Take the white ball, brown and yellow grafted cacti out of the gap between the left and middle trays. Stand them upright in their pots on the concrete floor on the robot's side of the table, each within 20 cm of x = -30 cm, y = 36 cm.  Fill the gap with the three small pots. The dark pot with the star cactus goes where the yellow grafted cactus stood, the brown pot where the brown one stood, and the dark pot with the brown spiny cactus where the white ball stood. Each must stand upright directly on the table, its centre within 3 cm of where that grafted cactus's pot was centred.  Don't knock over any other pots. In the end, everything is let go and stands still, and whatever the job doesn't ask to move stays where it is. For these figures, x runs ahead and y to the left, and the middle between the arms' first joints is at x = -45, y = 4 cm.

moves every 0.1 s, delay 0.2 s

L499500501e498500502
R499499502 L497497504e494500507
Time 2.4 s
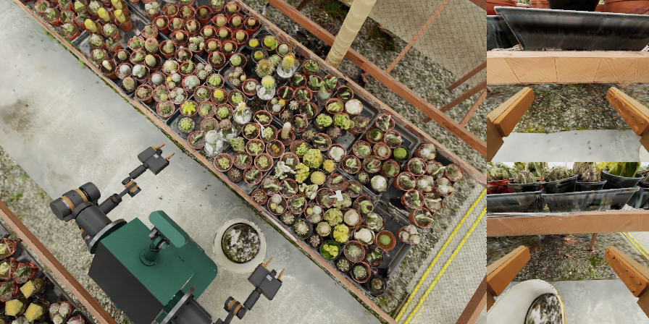C576 R549874210562537569574502432072e453859103 L402883364563534570574500433072e306870256

R499499502 L492497509500501500500e487499514
R499499502 L488496513499502501500e481497521
R499499502 L485493517499503501500e475495529
L483489522500503500500e469491535
L482484526500503501500e466487541
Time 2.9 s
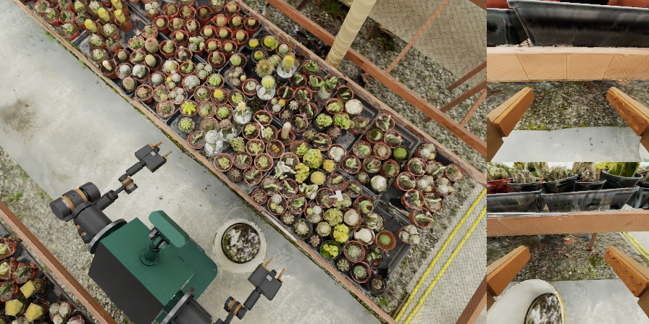C576 R549874210562537569574502432072e453859103 L397883368564537568573499432072e299869263

L482478527500504501500e465483547
L485470529501505501500e465477551
L488464529500505501500e466471556
L493456528500506501500e468464559
L499450524501507501500e472458561
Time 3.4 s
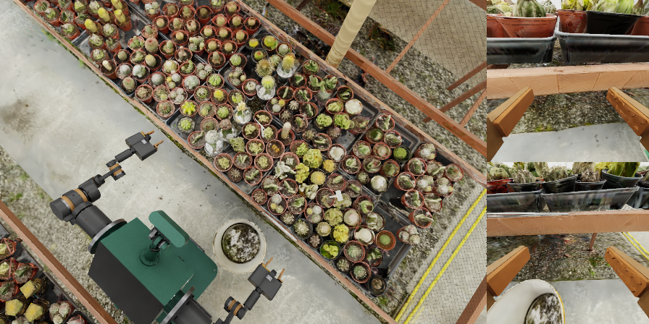C576 R549874210562537569574502432072e453859103 L387874382567539563569499427072e281859287

L506445519501508501500e477452561
L514442512501509501500e483447560
L520439504501509501500e490442558
L525440495500510502500e496438555
L530443486500511503500e502436551
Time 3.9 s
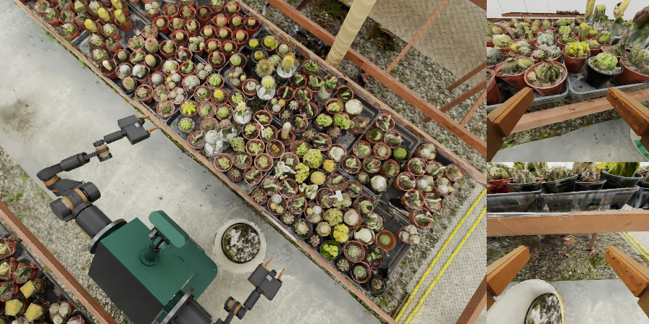C576 R549874210562537569574502432072e453859103 L390844392575541552558498418072e270832320

L533447478500512504500e508436546
L534453470500512505500e513436540
L533459464499512505500e517438533
L530468460499512506500e519442527
L527474459499510506500e521446522
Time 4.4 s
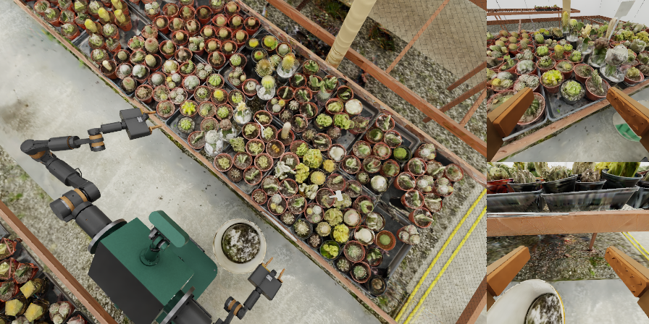C576 R549874210562537569574502432072e453859103 L405821382580548537542499409072e272802342

L524482458499509507500e522451518
L519488460499509507500e521458513
L514490465499508505500e518465508
L511494471499506504500e515473505
L507496479500504504500e512480504
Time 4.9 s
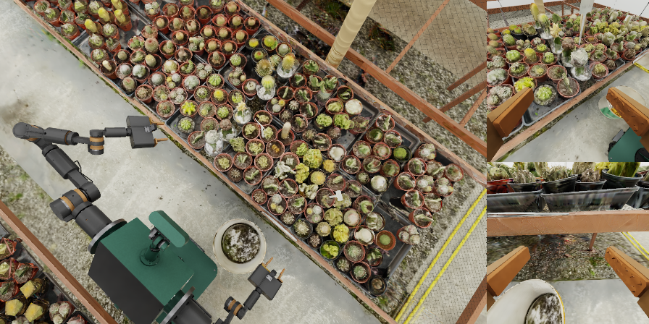C576 R549874210562537569574502432072e453859103 L417810361579558521526500404072e283777352

L504498487500503502500e507489502
L502499495e502496500
hold
hold
hold
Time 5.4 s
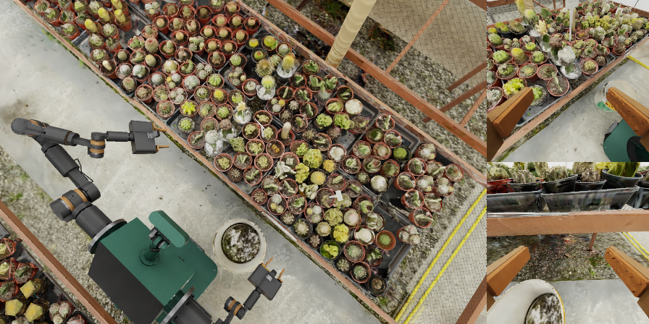C576 R549874210562537569574502432072e453859103 L419809354577562517521500402072e290766354

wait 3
L510504502499498504500
L520508504498496507500
L532513507496495512500
L540516509495494515500
L545516509496493516500
L546517509495493516500
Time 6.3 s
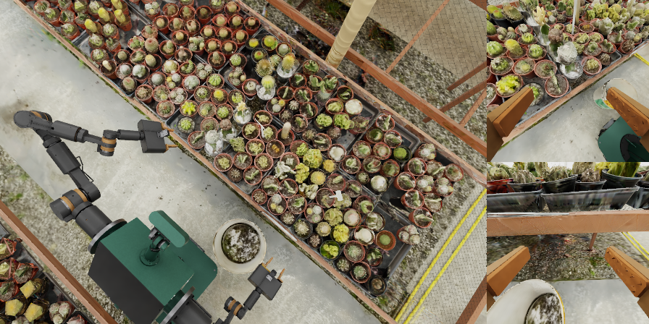C576 R549874210562537569574502432072e453859103 L430813356568572517527498404072e305752355

L546518509495493516500
L546518508495493516500
L544517507495493515500
L543517506495493514500
L532513504496495511500
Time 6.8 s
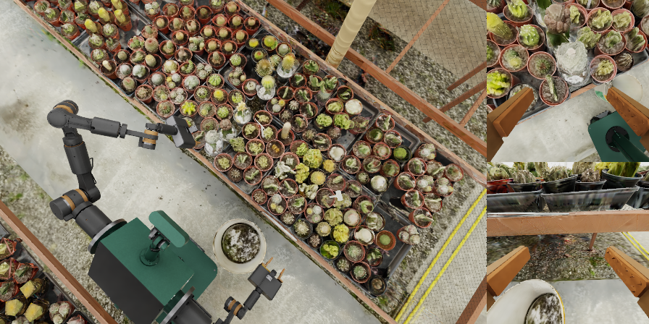C576 R549874210562537569574502432072e453859103 L453821361541590517542498409072e349734349

L523510501497497507500
L511505501498499503500
L503502499
hold
hold
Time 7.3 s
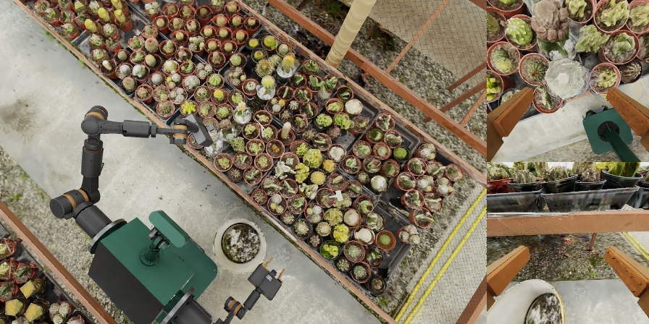C576 R549874210562537569574502432072e453859103 L465826363527595515548500412072e372740345

hold
L499511503
L498522505
L499524504
L502521503
L504518502
L504517502
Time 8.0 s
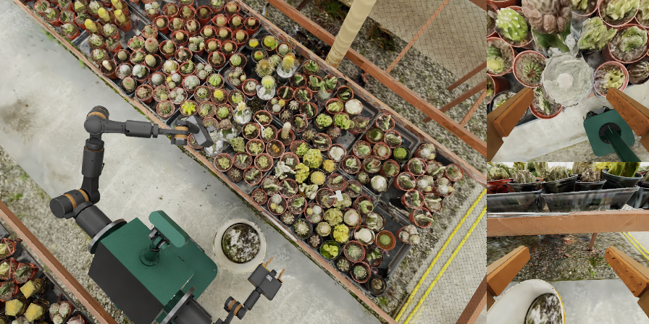C576 R549874210562537569574502432072e453859103 L465833364527595514547500412072e373743347

L503516502
L503515502
L502509501500500501460
L500503500500500501460
L500500499500500500460
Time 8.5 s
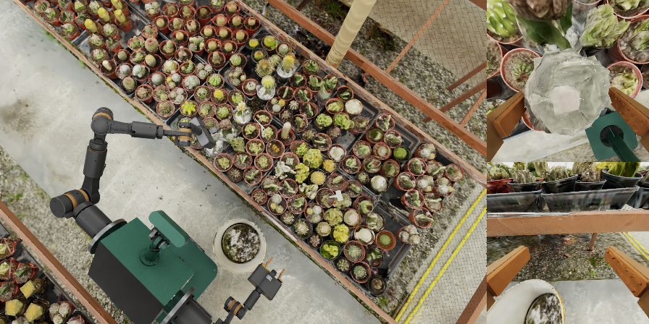C576 R549874210562537569574502432072e453859103 L467841365527595514547500412071e375747348

L500500499500500500460
L500500500500499500460
L499487499
L498474498
L499461498
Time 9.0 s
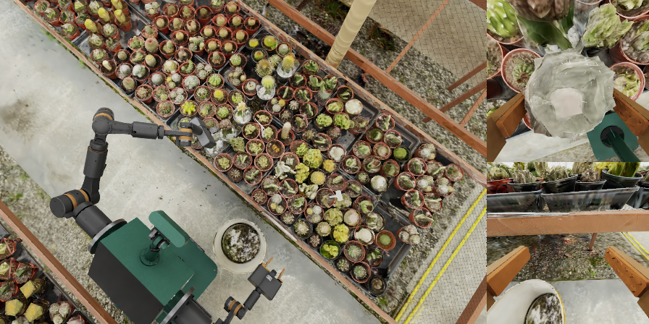C576 R549874210562537569574502432072e453859103 L466840365525596514548500412069e375746347

L498454497
L499461497
L499472498
L500487499
L501496500
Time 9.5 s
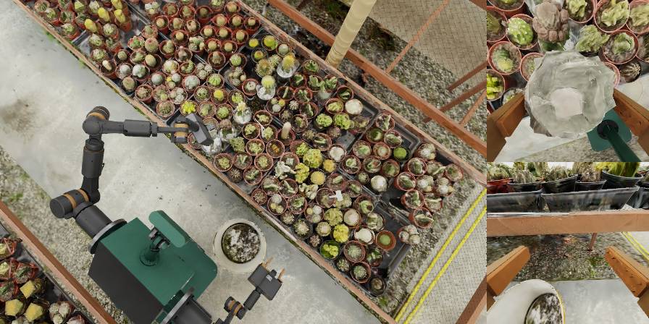C576 R549874210562537569574502432072e453859103 L465822363525596514548500412069e372740345

hold
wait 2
L489500490500503500490
L479501480500505500490
L466500470500507500490
L457500462500509499490
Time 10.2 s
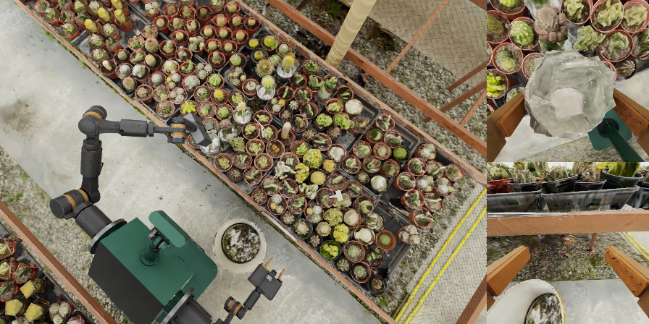C576 R549874210562537569574502432072e453859103 L461822359526596513544500410069e366737345

L454500458500509499490
L454500458500509500490
L454505460500510500490
L454511461500510499490
L461530473500507500490
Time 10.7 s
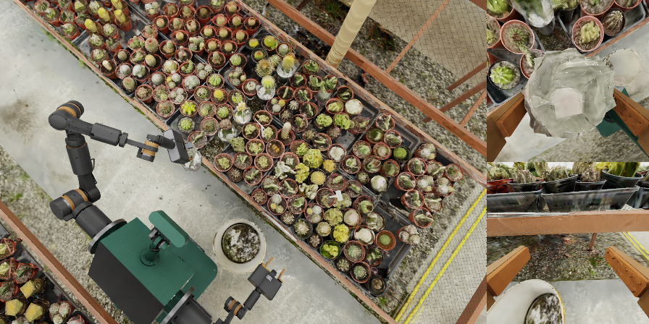C576 R549874210562537569574502432072e453859103 L437823338528596508528500404069e348732348

L468546484500506500490
L477557495500504501490
L484561502499502501490
L486563505499502501490
L485564504
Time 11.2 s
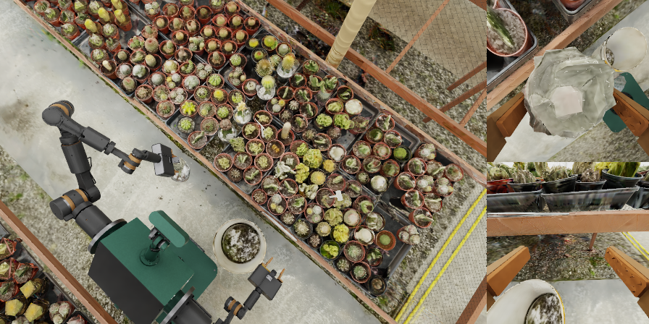C576 R549874210562537569574502432072e453859103 L424843331530595507519501402069e340738353

L485565503499502501490
L485565503
L484564502499501501490
L483565501
L481564497499501501490
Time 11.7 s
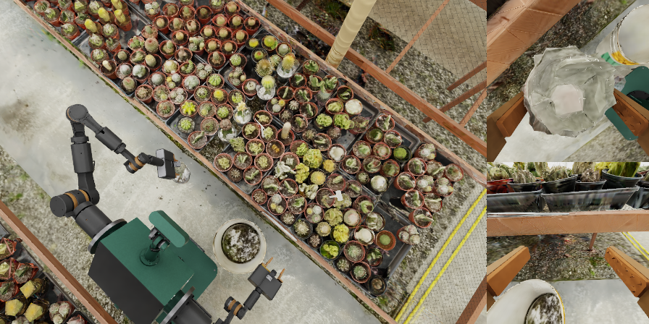C576 R549874210562537569574502432072e453859103 L417876334530595505515501401069e341765366

L479564494
L476562490
L474561487499498501490
L473559482499497501490
L471558479
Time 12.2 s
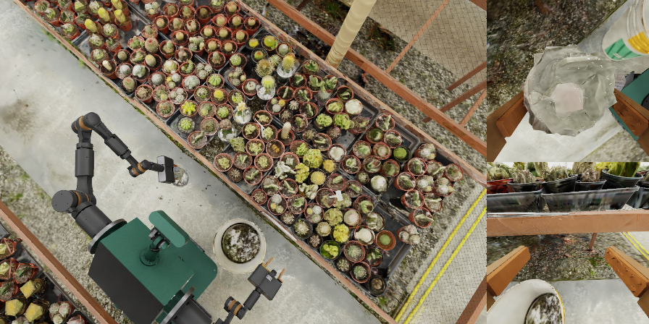C576 R549874210562537569574502432072e453859103 L408908333530595506514501401069e335796368

L469555475498497500490
L467552472499496500490
L465550468499496501490
L464548466499495501490
L464546465499495501490
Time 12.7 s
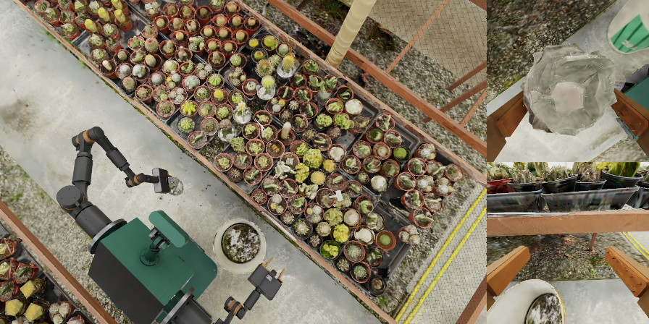C576 R549874210562537569574502432072e453859103 L392939321530595507521501402069e325824360

L463545463499495501490
L464544463499495501490
L464544463499495501490
L464543463499495500490
L464543462499495500490
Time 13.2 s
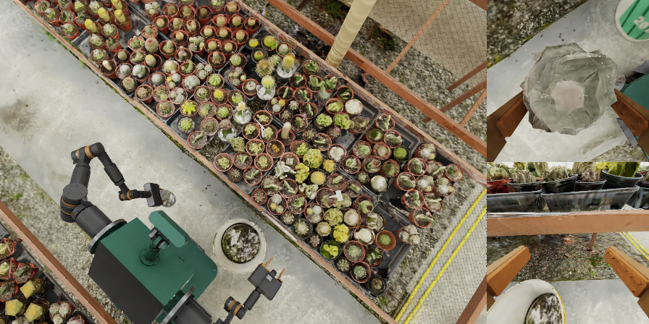C576 R549874210562537569574502432072e453859103 L376960306529595510530501405069e318842348

L464543463499495501490
L465543463499496501490
L467545465500496500490
L469546466500496500490
L479550476
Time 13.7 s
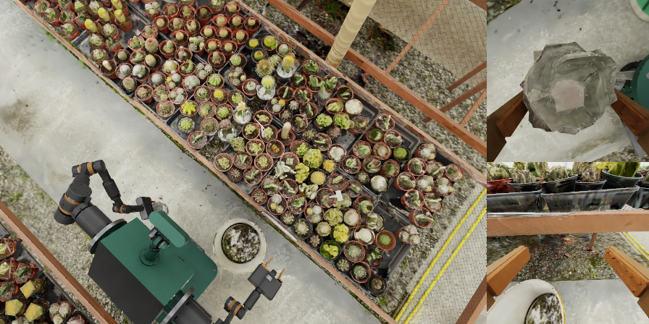C576 R549874210562537569574502432072e453859103 L358983289528595512539500408069e315858329

L490554486499499501490
L497543494
L501529497
L501521497
L501517498
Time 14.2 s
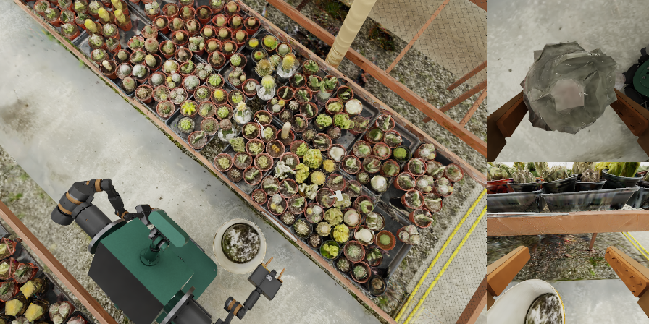C576 R549874210562537569574502432072e453859103 L351999281527595513543500410069e320870309

L500510498500500499514
L500503499
L500501499e494500495
Le494500496
hold
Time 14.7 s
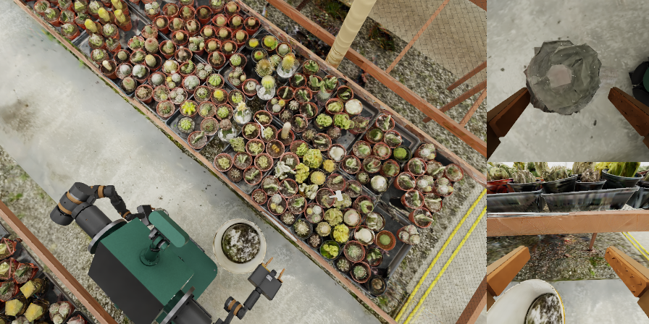C576 R549874210562537569574502432072e453859103 L351999281528595513542499409075e323873302

hold
hold
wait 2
L500485500
L500471500
L501455503
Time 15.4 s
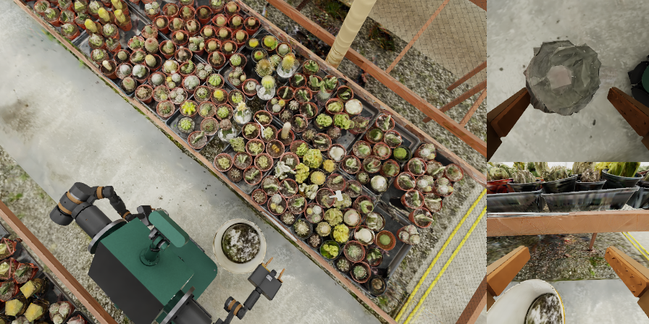C576 R549874210562537569574502432072e453859103 L351999280528595512542499409074e321872303

L504443505
L515443512
L525447517500498500500
L536452521501497500500
L541456522500497500500
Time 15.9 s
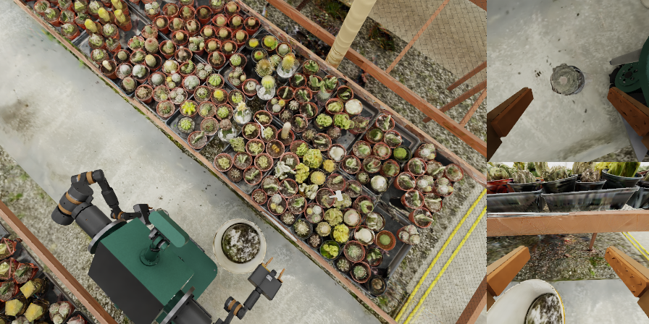C576 R549874210562537569574502432072e453859103 L357983283528595513543500409074e312862323

L544457524500497499500
L544456524500497499500
L543456523500497499500e521484526
L544456523e524484525
L545456523501498499500
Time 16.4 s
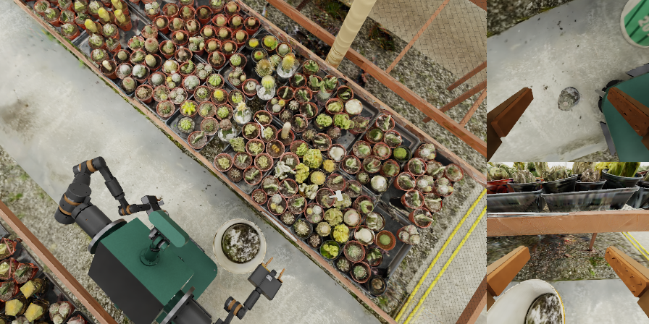C576 R549874210562537569574502432072e453859103 L376963293527595514547500412074e317854336

L545456523501497499500
L544456522500497499500
L543455522
L542452522500498499500
L541450522
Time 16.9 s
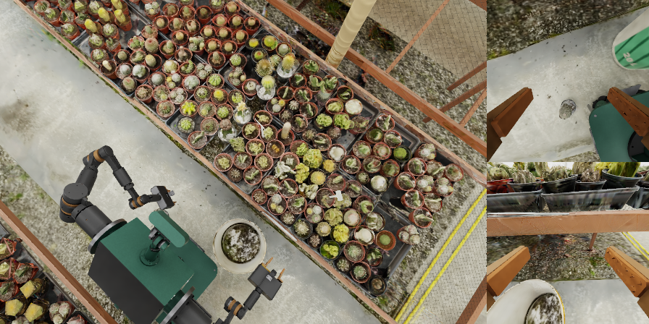C576 R549874210562537569574502432072e453859103 L399938306526595516552500415074e331843348

L538449521501499499500
L537448521501498499500
L535446520
L533444519e527458518
L530443518e525454516
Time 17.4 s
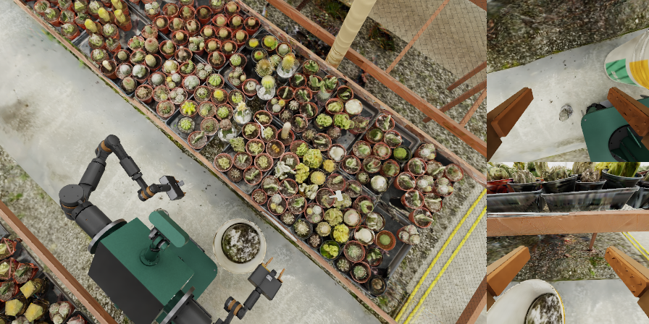C576 R549874210562537569574502432072e453859103 L416914315525595517555500416074e343831356

L529441519501499499500
L526440518
L524439517
L522439517
L521438516
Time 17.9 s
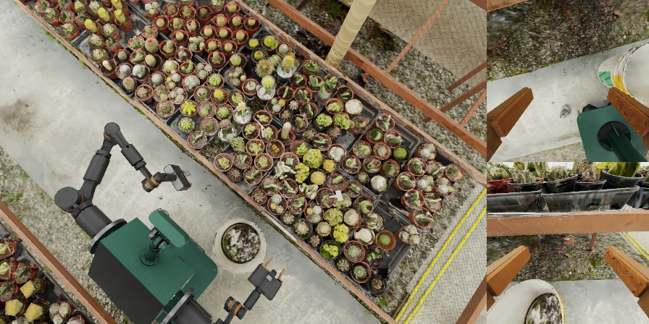C576 R549874210562537569574502432072e453859103 L429885323525596516555500417074e355808363

L520438516e507449502
L521439517e506448500
L524442523
L527444527
L531451532501498498500
